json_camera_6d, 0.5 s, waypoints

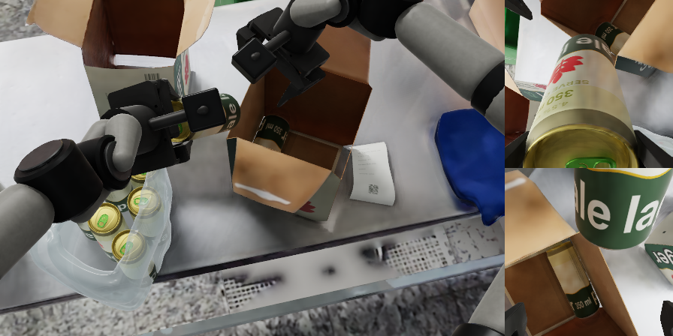R 17 -126 905, -41 54 74, -70 -70 13, 77. L -97 -61 813, 38 -17 91, 26 96 7, 56. Camera 1100, 0 -44 -90
{"right": {"position": [0.017, -0.126, 0.905], "rotation": [-0.587, 0.462, -0.665, -0.701, -0.701, 0.132], "gripper": 0.077}, "left": {"position": [-0.097, -0.061, 0.813], "rotation": [0.886, -0.214, -0.411, 0.264, 0.962, 0.069], "gripper": 0.056}}

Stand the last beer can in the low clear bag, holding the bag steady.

{"right": {"position": [0.048, -0.146, 0.937], "rotation": [-0.437, 0.839, -0.325, -0.899, -0.420, 0.124], "gripper": 0.070}, "left": {"position": [-0.171, -0.010, 0.788], "rotation": [0.767, -0.641, -0.035, 0.629, 0.761, -0.156], "gripper": 0.045}}
